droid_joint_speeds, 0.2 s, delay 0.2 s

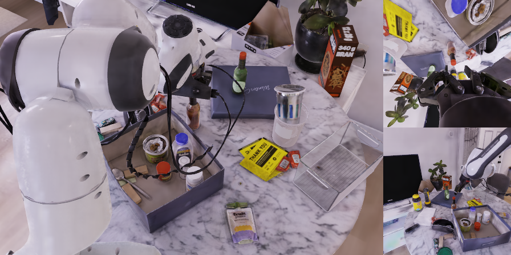R joints 23 21 -15 -121 22 167 -19, 675 84 236, 41 7 -91, -15 99 1, 56. Camera -121 -228 1039, 60 23 -76, 36 -93 0

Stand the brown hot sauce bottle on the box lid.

[-0.11, 0.22, 0.12, 0.13, 0.13, 0.09, -0.11, 0.37]
